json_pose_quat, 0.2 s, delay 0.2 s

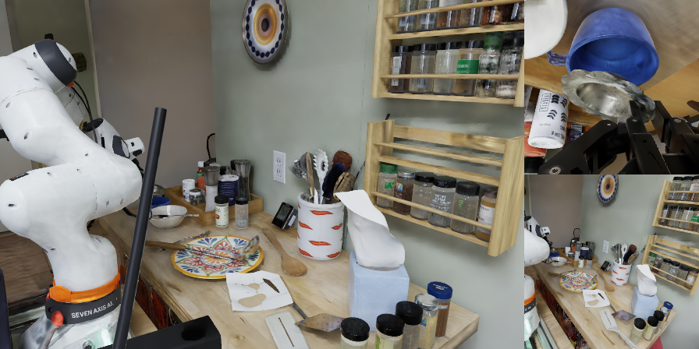R 352 646 120, 55 34 -76, -52 86 1, 18. Camera -130 -726 542, 58 77 -26, 80 -60 0
{"arm": {"position": [0.352, 0.646, 0.120], "rotation": [0.332, -0.250, 0.904, 0.098], "gripper": 0.018}}

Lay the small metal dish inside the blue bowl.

{"arm": {"position": [0.364, 0.662, 0.083], "rotation": [0.332, -0.252, 0.903, 0.102], "gripper": 0.000}}
